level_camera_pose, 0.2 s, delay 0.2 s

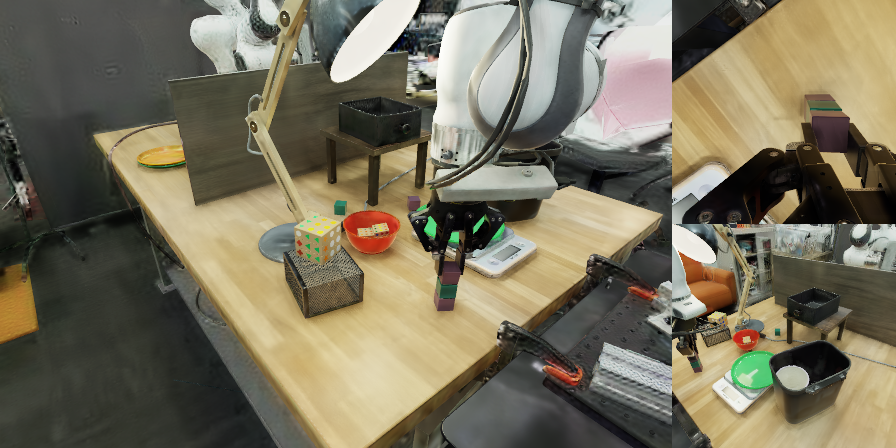R 166 357 498, 0 100 -6, -100 0 -4, 26. Camera 434, -1 49 87, 100 2 0
R542589374500600494400500496026

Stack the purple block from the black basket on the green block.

R542589374500600494400500496066
